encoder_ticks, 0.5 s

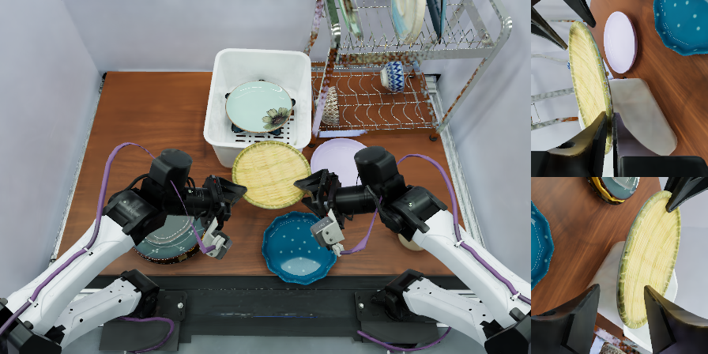R joints 35 55 48 -32 -41 -99, 198 -67 234, 10 87 -48, 39 41 82, 47. L joints -35 53 47 -32 38 101, 197 68 240, 15 -86 -49, -32 42 -85, 7. Camera -160 19 971, 48 -1 -88, 0 -100 1
2445,2678,2595,1683,1582,925,47,1645,2650,2583,1689,2480,3203,7

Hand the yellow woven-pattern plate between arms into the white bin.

2445,2679,2594,1687,1583,925,3,1645,2650,2584,1687,2480,3202,0
